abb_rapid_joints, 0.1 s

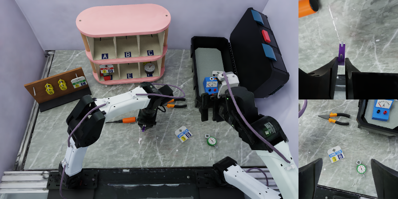R joints 27 43 64 -59 13 10, 201 -234 282, 80 16 -57, 20 -98 0, 79. L joints -55 116 94 -70 -9 -43, 213 10 77, 13 9 -99, -20 -97 -11, 9. Camera -185 13 961, 52 -3 -85, -2 -100 2
T_ROB_R: MoveAbsJ [27.3,43.2,64.4,-58.9,13.3,9.6], vmax, fine, tool0;
T_ROB_R: g_MoveTo 79.0;
T_ROB_L: MoveAbsJ [-55.2,116.0,93.8,-69.8,-9.2,-43.1], vmax, fine, tool0;
T_ROB_L: g_MoveTo 9.3;

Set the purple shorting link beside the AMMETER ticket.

T_ROB_R: g_MoveTo 79.4;
T_ROB_L: MoveAbsJ [-62.8,115.4,94.9,-71.4,-20.8,-32.8], vmax, fine, tool0;
T_ROB_L: g_MoveTo 0.0;
